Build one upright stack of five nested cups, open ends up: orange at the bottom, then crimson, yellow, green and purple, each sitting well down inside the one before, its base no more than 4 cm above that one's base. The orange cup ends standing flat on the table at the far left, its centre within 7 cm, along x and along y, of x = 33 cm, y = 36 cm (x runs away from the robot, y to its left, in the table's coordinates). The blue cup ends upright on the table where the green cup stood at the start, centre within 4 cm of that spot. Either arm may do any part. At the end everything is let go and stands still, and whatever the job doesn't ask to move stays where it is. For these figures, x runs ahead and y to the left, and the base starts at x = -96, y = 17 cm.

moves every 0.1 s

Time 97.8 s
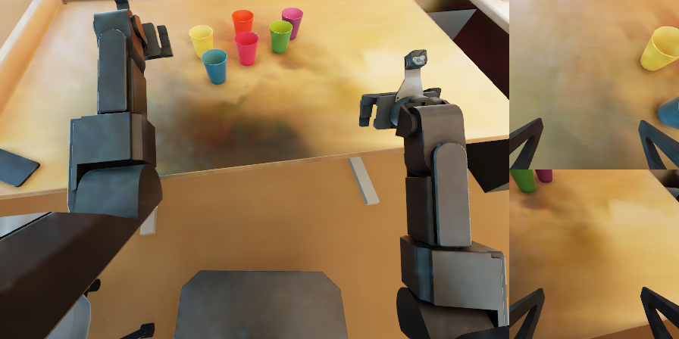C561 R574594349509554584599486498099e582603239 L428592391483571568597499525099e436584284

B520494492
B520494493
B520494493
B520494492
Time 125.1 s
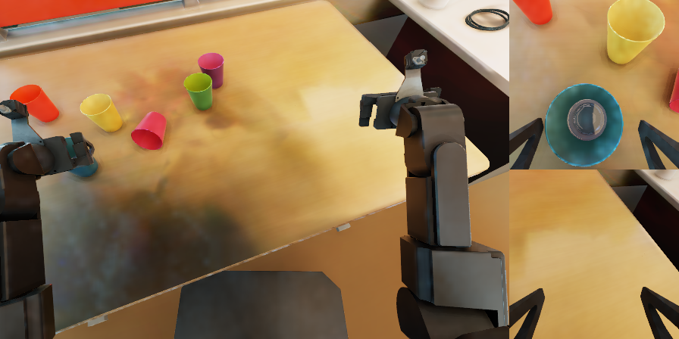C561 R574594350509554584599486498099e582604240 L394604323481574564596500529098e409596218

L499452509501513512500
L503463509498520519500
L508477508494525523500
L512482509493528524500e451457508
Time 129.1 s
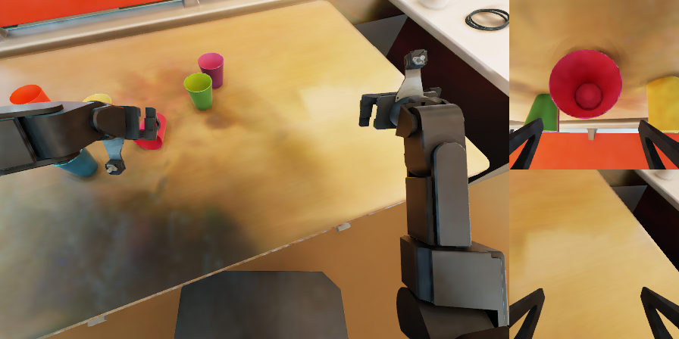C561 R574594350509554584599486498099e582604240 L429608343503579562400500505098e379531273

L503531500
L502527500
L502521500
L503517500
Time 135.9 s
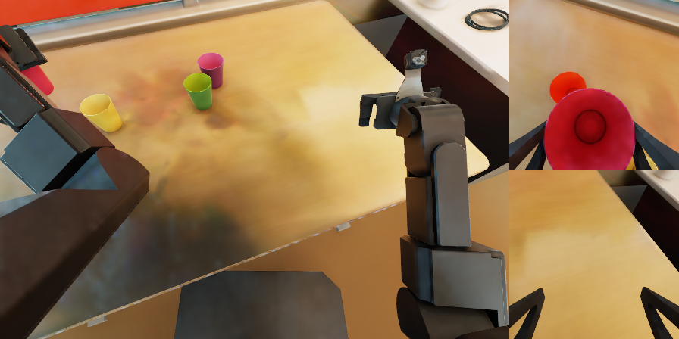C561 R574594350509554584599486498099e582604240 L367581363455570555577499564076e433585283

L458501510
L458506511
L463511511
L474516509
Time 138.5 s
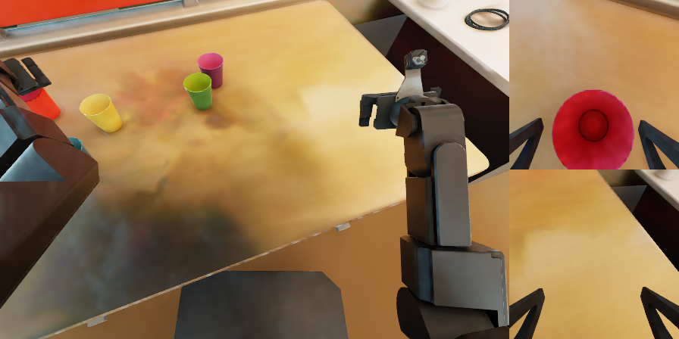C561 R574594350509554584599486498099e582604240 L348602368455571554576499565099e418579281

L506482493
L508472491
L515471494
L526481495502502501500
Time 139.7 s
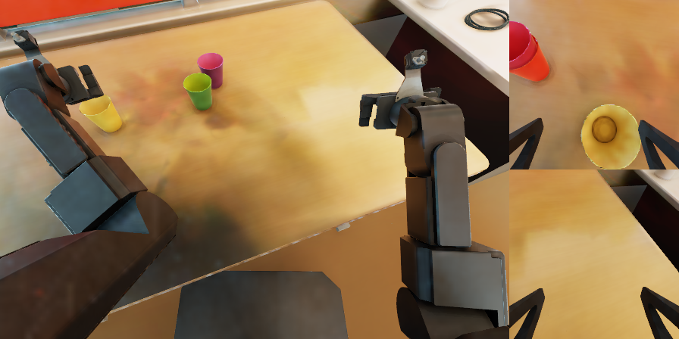C561 R574594350509554584599486498099e582604240 L390597358469572563589499545099e444597269

L531499498501504501500
L517497500
L507498500
L503500500
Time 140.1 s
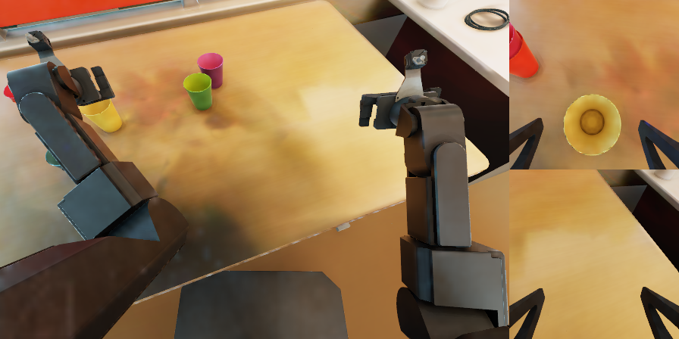C561 R574594350509554584599486498099e582604240 L397597358471571564591499542099e448599267

L503500500
L503500500
L503500500
L503500500
L503501500
L502501500
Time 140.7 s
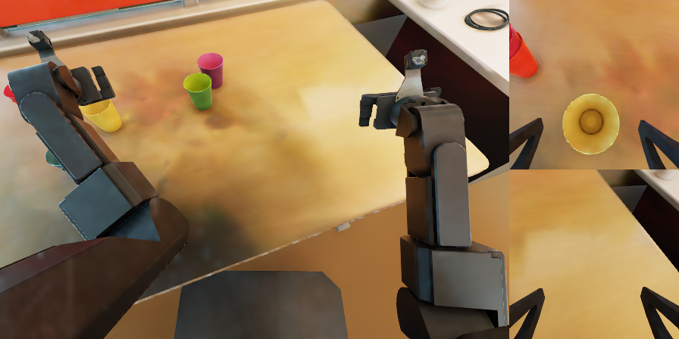C561 R574594350509554584599486498099e582604240 L398596358471571565591499542099e449599267

hold
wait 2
L497508504
L495515507
L496526505
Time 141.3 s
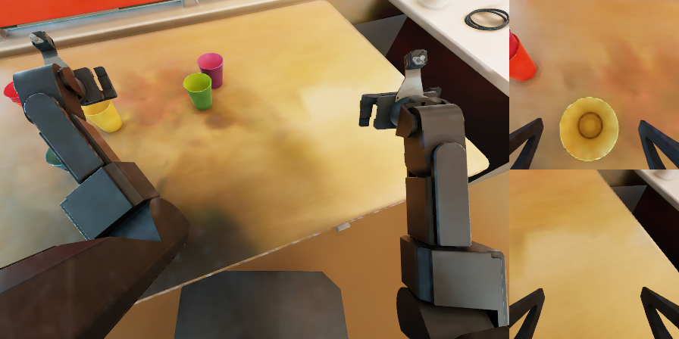C561 R574594350509554584599486498099e582604240 L398598360471569566591499541099e449599267

L497535502
L496533498
L497528498497500498500e491504490
L495514499e491502494
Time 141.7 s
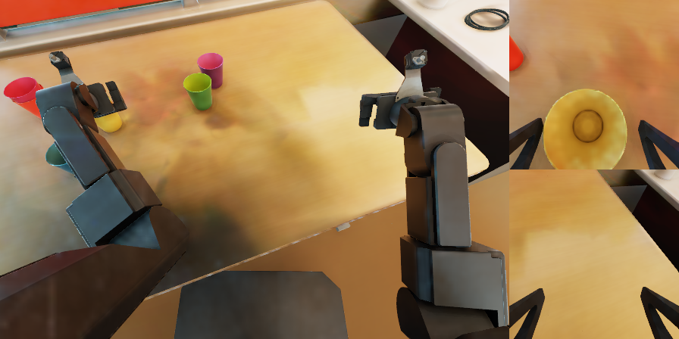C561 R574594350509554584599486498099e582604240 L398608360472571565591499541099e448600264

L495506499
L495501500500499501495
L496501500500499500495
L497501500500500500490
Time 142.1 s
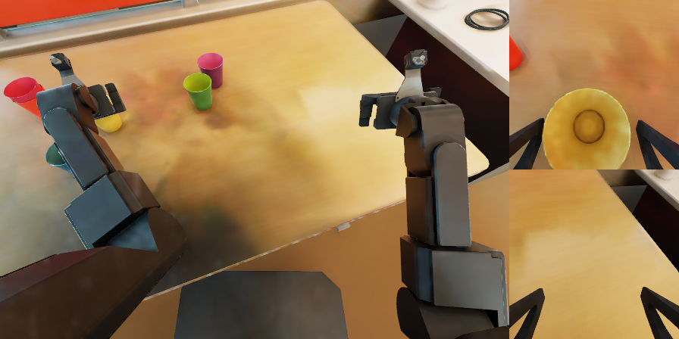C561 R574594350509554584599486498099e582604240 L398609360472571565591499541092e447600263

L497501500500500500490
L496501500500499500490
L497501500500499500490
L499501500500500500490
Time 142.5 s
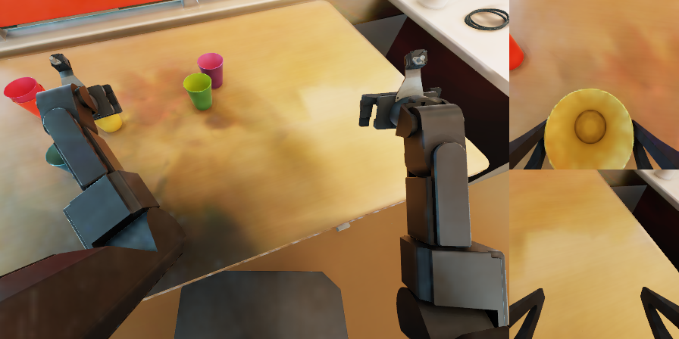C561 R574594350509554584599486498099e582604240 L397609360471571564591499542077e447600263

L499500500500500500490
L498500500500500500490
L499500500500500500495
L500500500500500500495
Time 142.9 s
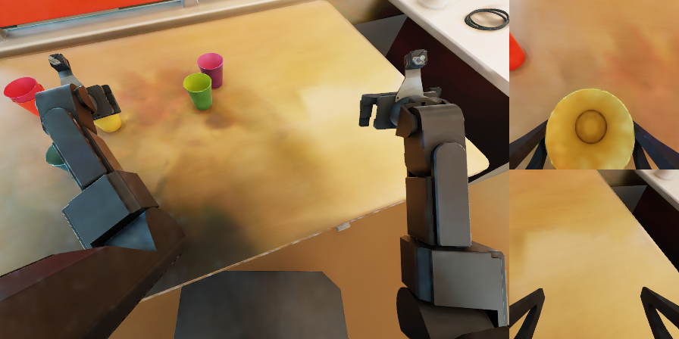C561 R574594350509554584599486498099e582604240 L397609360471571564591499542076e447600263

L501500501500500500495
L500500501500500500505
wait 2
L500491500
L498480500
L488465502501498500500
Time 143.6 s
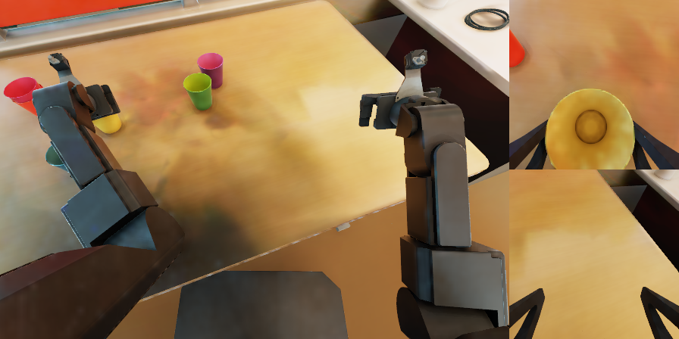C561 R574594350509554584599486498099e582604240 L397608359472574561591499542076e446599265

L478451506503496501500
L462438511505489502500
L452437510504484502500
L455448510503485501500
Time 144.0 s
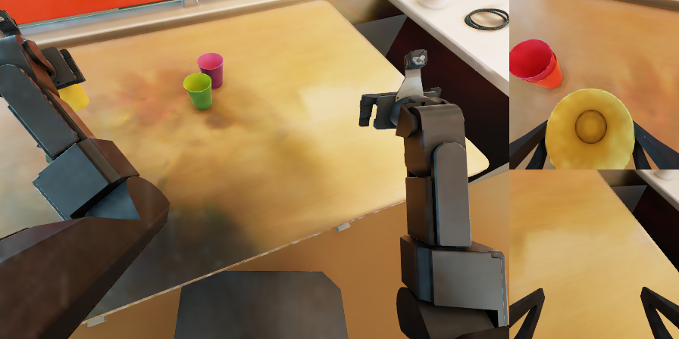C561 R574594350509554584599486498099e582604240 L383587362462571559583500555076e440592275

L460459509502487501500
L472477506500491499500
L480484505500495499500
L489492502
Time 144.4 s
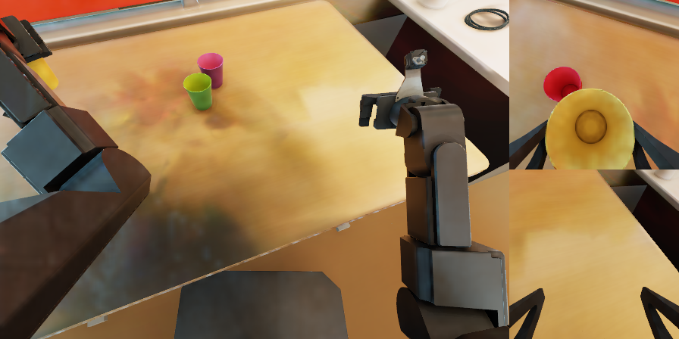C561 R574594350509554584599486498099e582604240 L372578364455571555577499564076e434585283

L495496501
hold
L499498500
L499497500
L499497500
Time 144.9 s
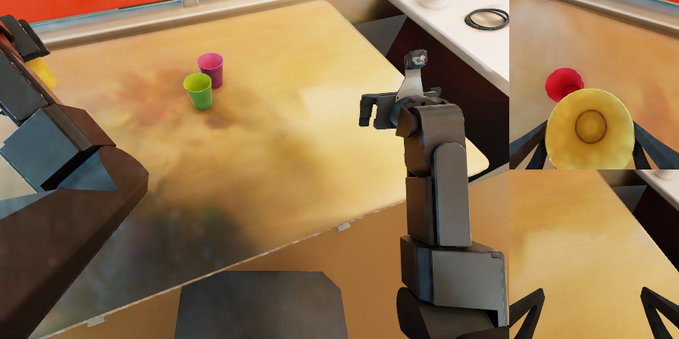C561 R574594350509554584599486498099e582604240 L372578364455571554577500564076e434585283

L500497500
L500498500
hold
hold
L491500502
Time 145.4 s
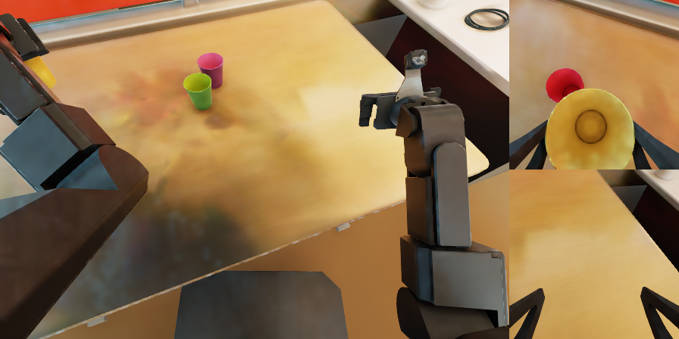C561 R574594350509554584599486498099e582604240 L371577364455571554577499564076e433584284

L481500504
L466501506
L458502507
L460507508
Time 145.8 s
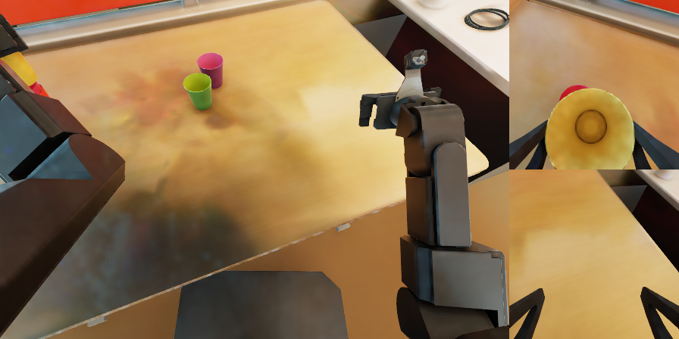C561 R574594350509554584599486498099e582604240 L360576366454570554576500565076e426580285

L464511509
L475517508
L482519505
L493524503
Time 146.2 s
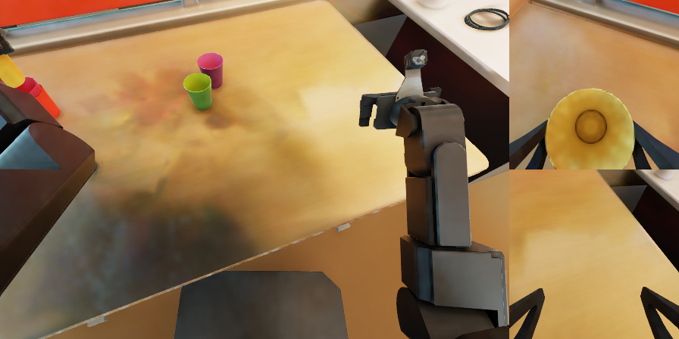C561 R574594350509554584599486498099e582604240 L349579369453570554576500565076e417575285

L498527502
L501532500
L501538498
L502540496
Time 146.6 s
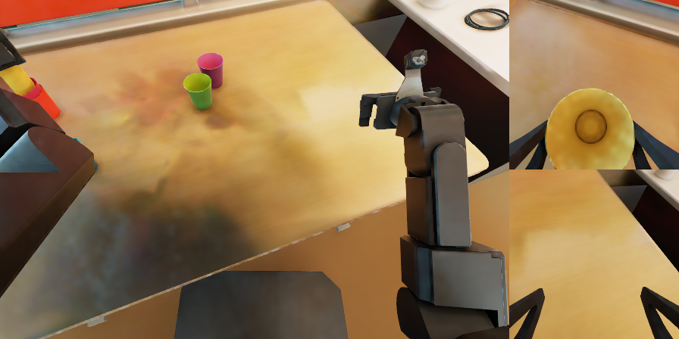C561 R574594350509554584599486498099e582604240 L348588370454569555576499565076e417576284

L504537496
L503527498
L503523498
L503517498499501499525
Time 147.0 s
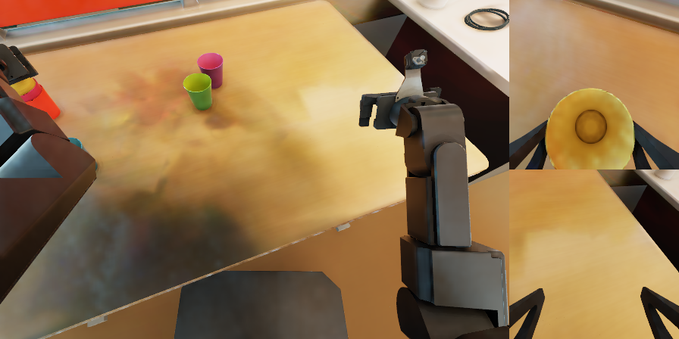C561 R574594350509554584599486498099e582604240 L348595370454570555576499565080e417577283

L503513497499500499525
L502510497499500499516
L502509498
L502509498
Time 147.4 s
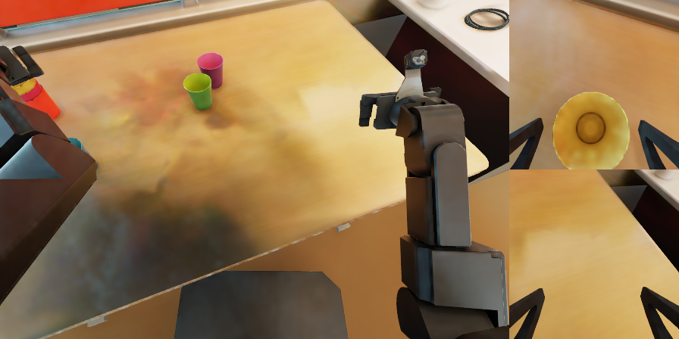C561 R574594350509554584599486498099e582604240 L348596370454570555576499565099e417578282

L502509498
L502507498
L501505498
hold
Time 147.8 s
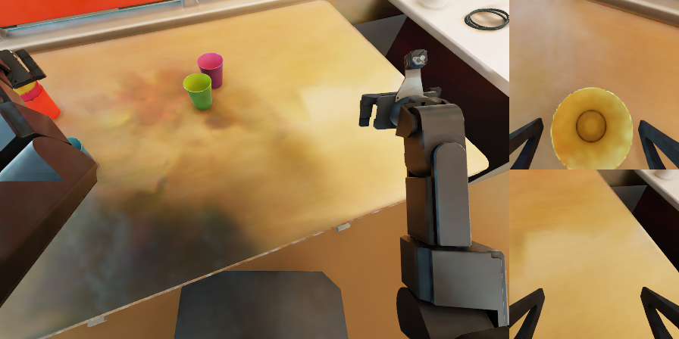C561 R574594350509554584599486498099e582604240 L348598369454571554576499565099e417578282

hold
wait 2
L503490496
L507480492
L510471492
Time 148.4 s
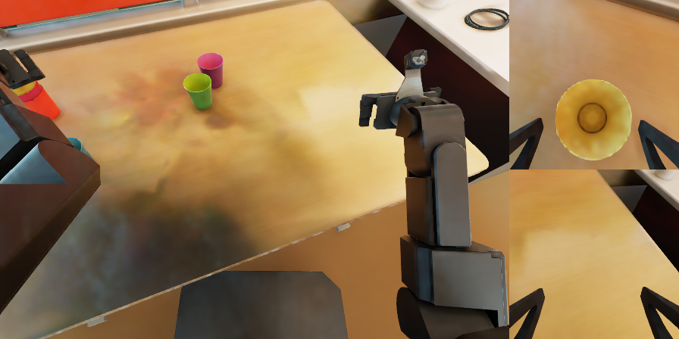C561 R574594350509554584599486498099e582604240 L350595367456573552576499565099e418580281

L513467494503500502500
L526477498503502502500
L537487502502504501500
L557499508501509501500
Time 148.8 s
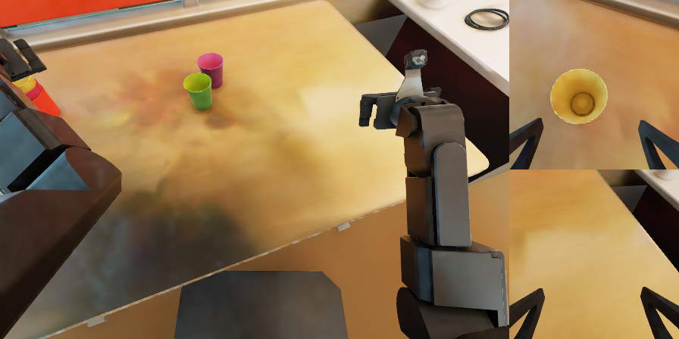C561 R574594350509554584599486498099e582604240 L360589365458572555578498562099e426584281

L568501511501513501500
L573501511501515501500
L571500510502515502500
L570498510502516502500
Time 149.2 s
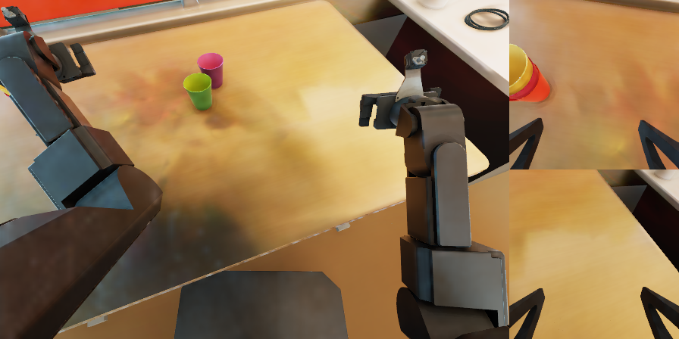C561 R574594350509554584599486498099e582604240 L388592369470572563590499544099e439591277

L572500509501517501500
L572500510501517501500e521511490
L572500510502517501500e518509490
L571502508501517502500
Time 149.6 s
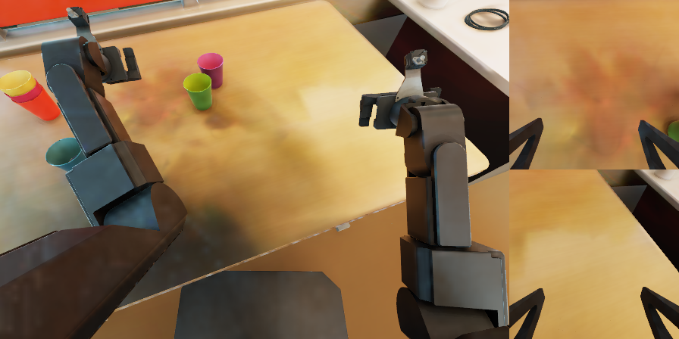C561 R574594350509554584599486498099e582604240 L413593373483571568597499525099e447595274

L573502509501517501500
L576502510501517500500
L574502510501516500500e513503497
L567502508501513500500e507502498
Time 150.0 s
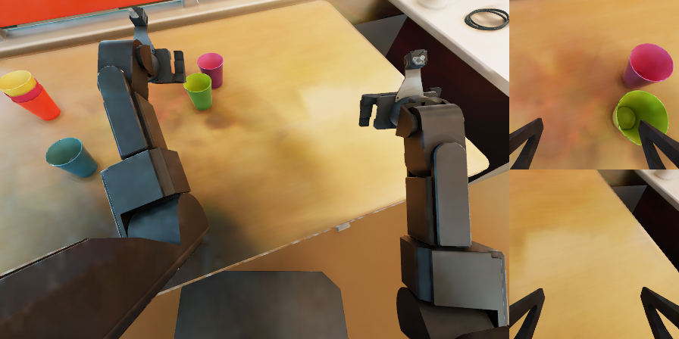C561 R574594350509554584599486498099e582604240 L445595376501570571600498500099e456596272

L558505507500511502500
L544503505500507501500
L537504504499505500500
L519502503e495500501
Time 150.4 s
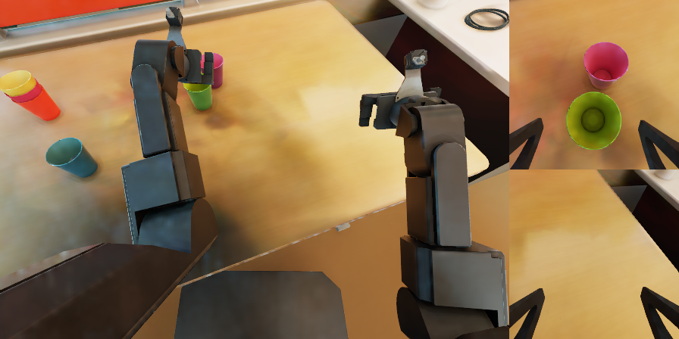C561 R574594350509554584599486498099e582604240 L460596378507570571600497492099e459596272

L507501502e490500501
L498501500500502503500
L495503499
L496502500
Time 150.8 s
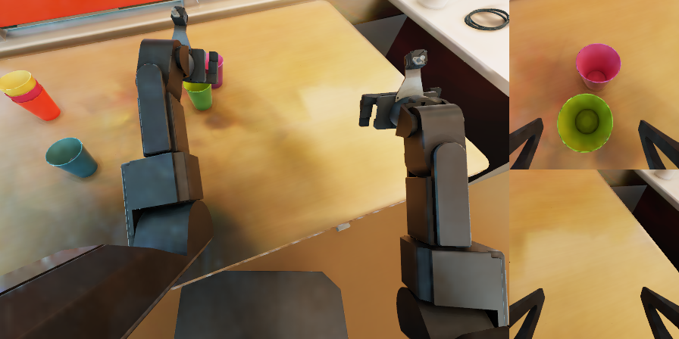C561 R574594350509554584599486498099e582604240 L462595378508570571600498490099e458596272

L497501500
L497501500
hold
hold
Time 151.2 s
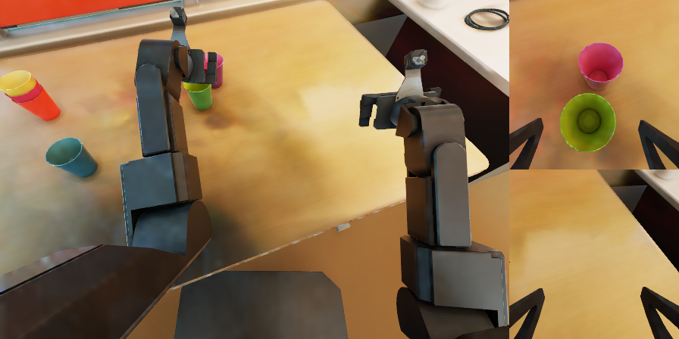C561 R574594350509554584599486498099e582604240 L461596378508570571600498491099e457596272

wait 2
L499506505
L497513510
L497523508
L498528505e484501498
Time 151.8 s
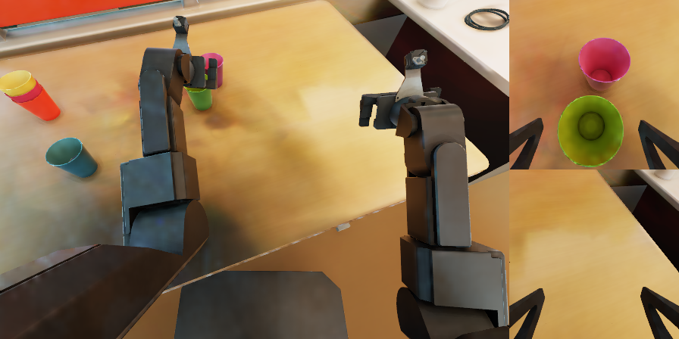C561 R574594350509554584599486498099e582604240 L460602381508569572600499491099e455596272

L500525502e484502496
L500524498
L503515498
L505506499
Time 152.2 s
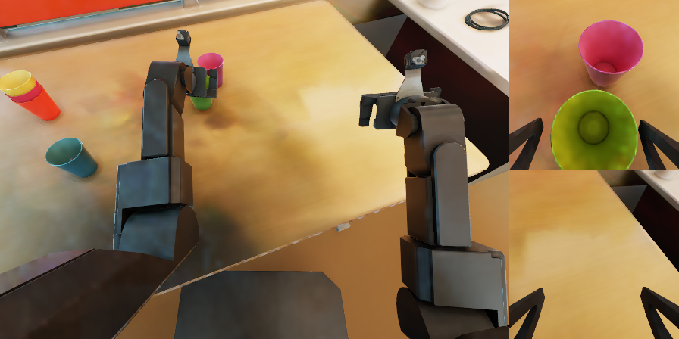C561 R574594350509554584599486498099e582604240 L459609381507570571600499491099e451597271

L504500501500500500495
L504499501500500500495
L504499501500500500490
L503499501500500500490
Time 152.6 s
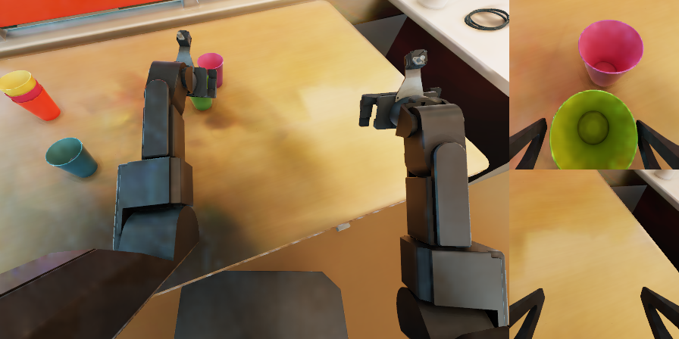C561 R574594350509554584599486498099e582604240 L460609381507571571600499491091e451597271

L502499501500500500490
L502500500500500500490
L501500500500500500490
L501499500500500500490
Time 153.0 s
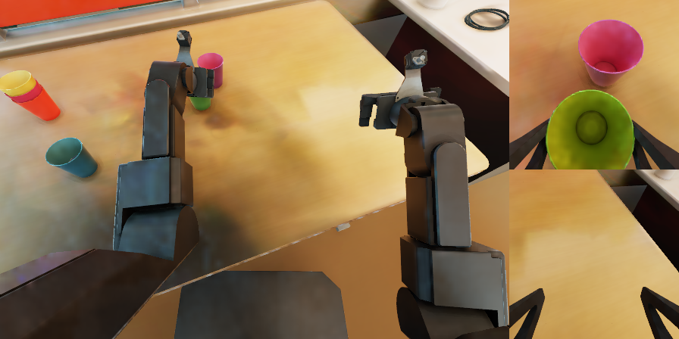C561 R574594350509554584599486498099e582604240 L460609381507571570600500491076e451597271

L501499500501500499490
L501500500501500500495
L501499500500500500495
L501499500500500500495
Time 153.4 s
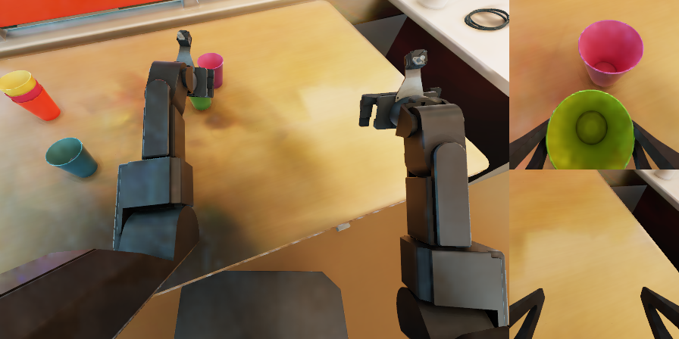C561 R574594350509554584599486498099e582604240 L460609381507571571600500491076e451597271

L501499500500500499505
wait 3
L499490500
L498480500
L486470500501498500500
L473460502503497500500
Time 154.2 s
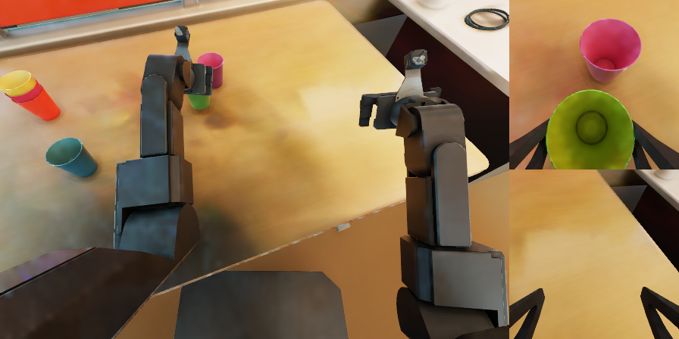C561 R574594350509554584599486498099e582604240 L459604379507573567600499491076e450596272

L451456501504491500500e472493507
L431459498504486501500e465493506
L421464496503483504500
L427467496503481501500
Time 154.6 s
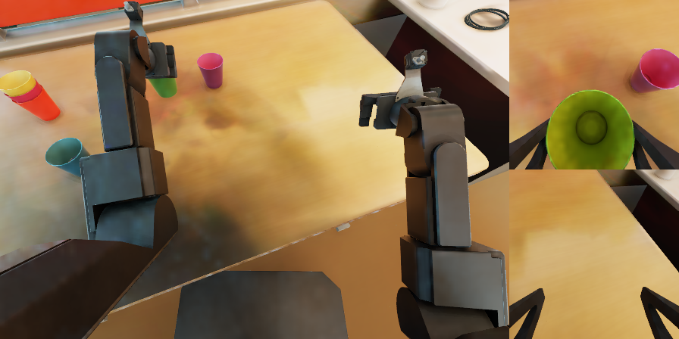C561 R574594350509554584599486498099e582604240 L436592378494573569599499510076e441594274

L429470496503480501500
L425472494502479501500
L423473493501479501500
L424474494501479501500
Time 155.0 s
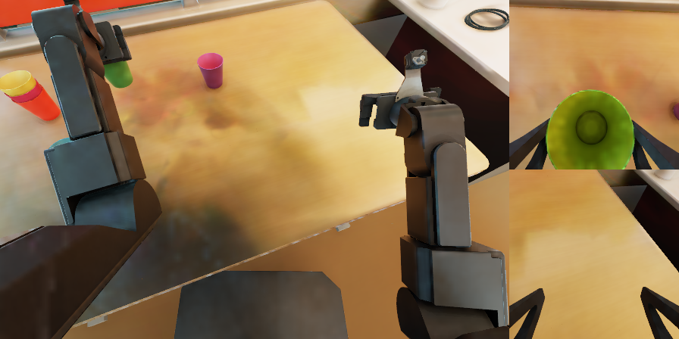C561 R574594350509554584599486498099e582604240 L412584376477571566594499534076e436590277

L426476494501480501500
L427480493500481501500
L432482493500484500500
L438483494500487500500
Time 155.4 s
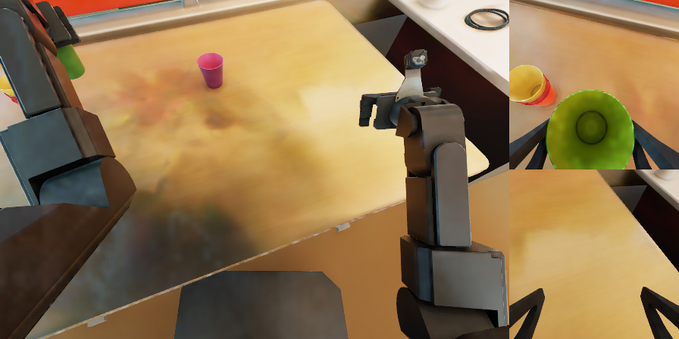C561 R574594350509554584599486498099e582604240 L384575373460571558582499558076e426583282

L453487495500491500500
L465491496500494500500
L481495497500497500500
L490497498
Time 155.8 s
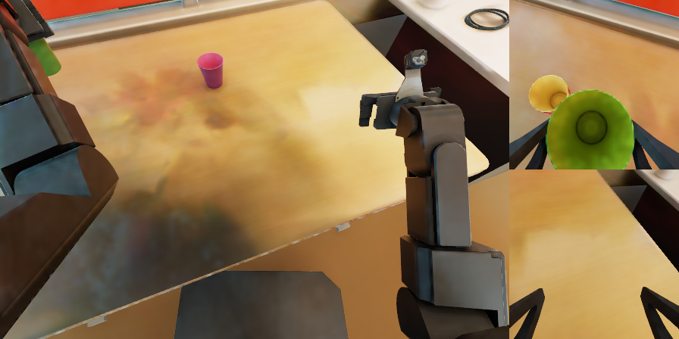C561 R574594350509554584599486498099e582604240 L374573372456571555578499563076e421579283

L493497499
L494497499
L494497499
L493496499
L494496499
L495497499
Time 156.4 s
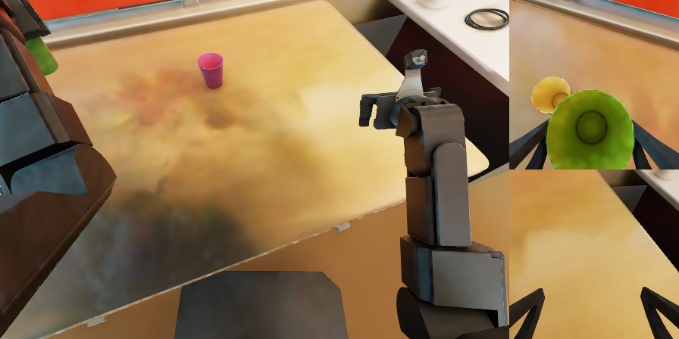C561 R574594350509554584599486498099e582604240 L373572372456571555577499563076e420579283

hold
hold
hold
L490500499
L480500498
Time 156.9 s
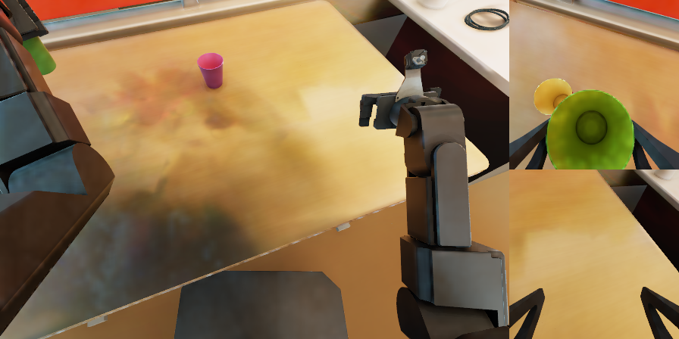C561 R574594350509554584599486498099e582604240 L370572372456571555577499563076e419578283

L466500496
L460501496
L459505496
L462510496
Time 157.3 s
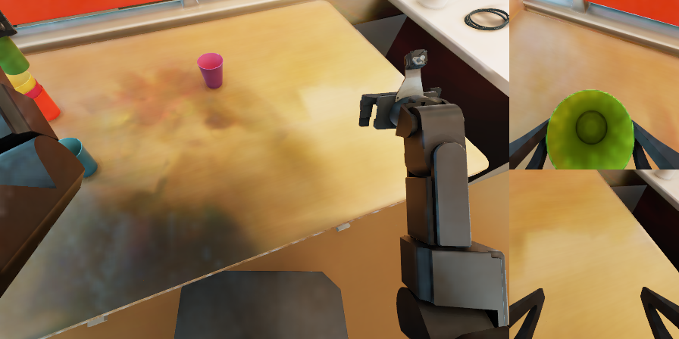C561 R574594350509554584599486498099e582604240 L355571371455570556577499564076e411573282

L472515497
L481518498
L493522500
L498525500
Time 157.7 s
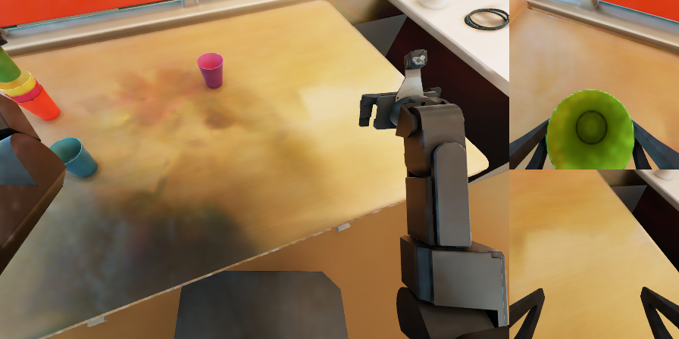C561 R574594350509554584599486498099e582604240 L347576371454570555577499564076e406572281

L502532500
L504539498
L506542497497501498500
L507537499497501498500
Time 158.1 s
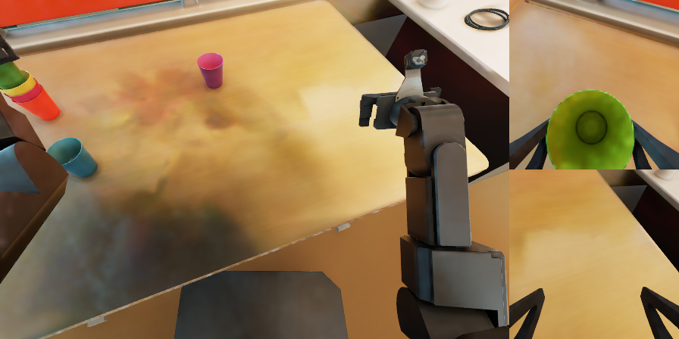C561 R574594350509554584599486498099e582604240 L346584370454569555577500564076e407573279

L508528501
L508525500
L507519499499501499524
L507515499499501499524
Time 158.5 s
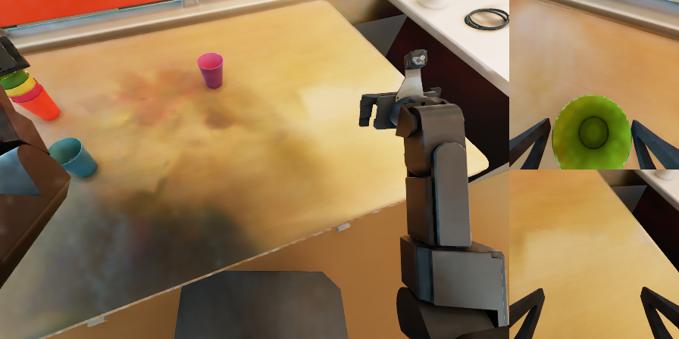C561 R574594350509554584599486498099e582604240 L346590370454569555577500564090e407574278

L508511500499500498516
L508511501
L508510501
L508509501
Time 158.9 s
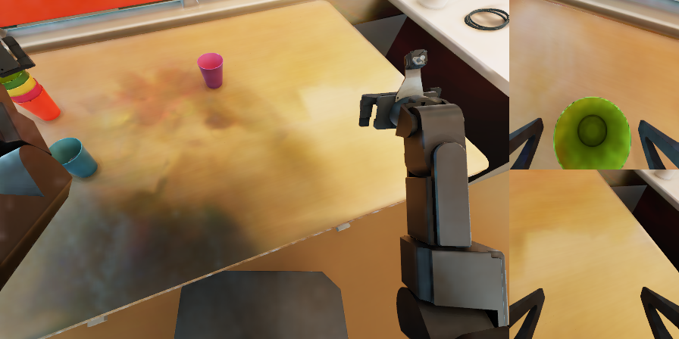C561 R574594350509554584599486498099e582604240 L347591371454570555576499564098e407575278

L506508501
L503505500
L500503499
L500502499
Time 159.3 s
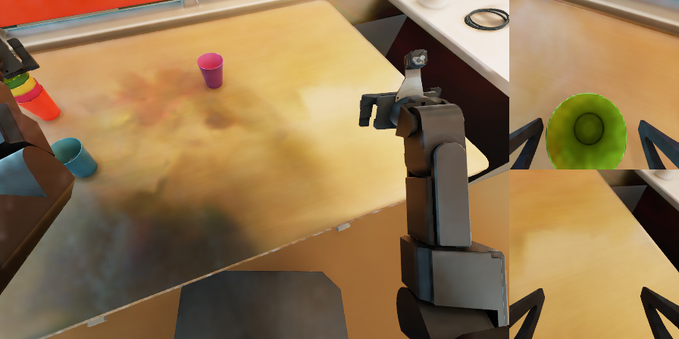C561 R574594350509554584599486498099e582604240 L348592371455570555577499564098e408575278

L500502499
hold
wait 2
L503491497
L506481493
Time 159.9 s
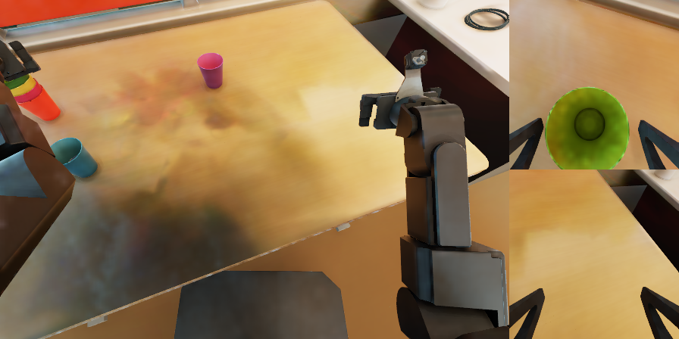C561 R574594350509554584599486498099e582604240 L349593369456573553577499564098e408576278

L512473494
L516469497503500502500
L530478504503503502500
L541486509502505502500
